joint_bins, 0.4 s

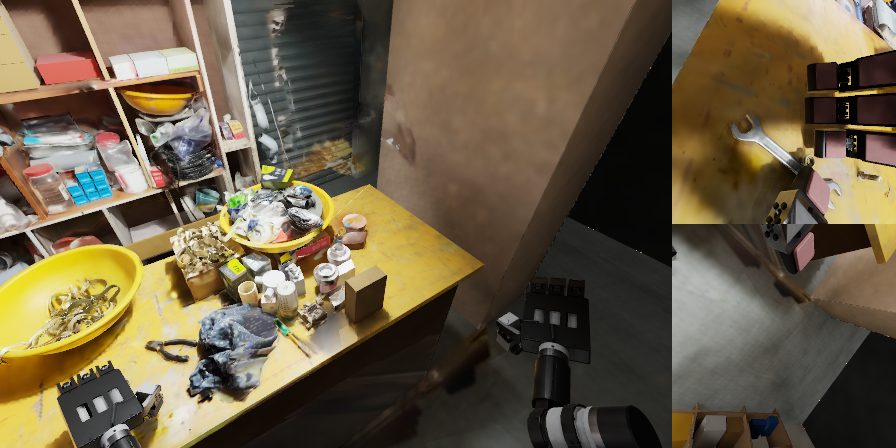R joints 97 -89 -99 -108 -61 48 32, 516 -474 145, 76 18 -62, 19 -98 -6, 117, tips -37 85 167, 69 210 227, 67 239 202, 64 257 170. L joints 69 73 143 91 62 -97 109, 437 489 12, 80 -8 -60, 0 -99 13, 19, tips -20 -100 155, -25 -117 137, -39 -135 112, -39 -154 87. Torso joints 80. Base. Camera 112 -4 816, 78 -2 -62, -3 -100 0

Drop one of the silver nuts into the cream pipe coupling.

128 128 128 128 128 128 128 255 128 128 128 128 128 128 128 128 128 128 128 128 128 131 129 127 130 126 128 38 128 128 128 128 128 128 128 128 128 128 128 128 128 128 128 128
